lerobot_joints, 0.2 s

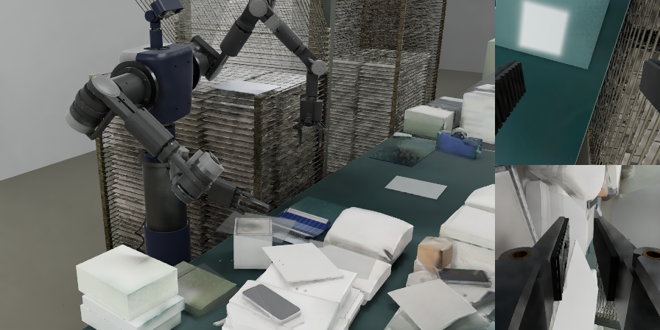R joints -41 91 -23 -109 -24 110 15, 426 -93 184, 94 13 -32, 33 -3 94, 18. L joints -52 100 109 -103 151 46 121, 461 408 260, 1 -2 -100, -100 2 -1, 75. Camera 943 -1677 951, -32 88 -34, 94 34 0
{"right_j1.pos": -41.1, "right_j2.pos": 90.9, "right_j3.pos": -23.0, "right_j4.pos": -109.4, "right_j5.pos": -24.4, "right_j6.pos": 110.1, "right_j7.pos": 14.5, "right_grip.pos": 24, "left_j1.pos": -52.4, "left_j2.pos": 99.7, "left_j3.pos": 108.6, "left_j4.pos": -103.4, "left_j5.pos": 151.4, "left_j6.pos": 45.7, "left_j7.pos": 121.4, "left_grip.pos": 100}

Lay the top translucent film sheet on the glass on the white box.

{"right_j1.pos": -39.7, "right_j2.pos": 90.0, "right_j3.pos": -20.1, "right_j4.pos": -108.9, "right_j5.pos": -20.9, "right_j6.pos": 107.9, "right_j7.pos": 14.2, "right_grip.pos": 26, "left_j1.pos": -52.4, "left_j2.pos": 99.7, "left_j3.pos": 108.6, "left_j4.pos": -103.4, "left_j5.pos": 151.4, "left_j6.pos": 45.7, "left_j7.pos": 121.4, "left_grip.pos": 100}
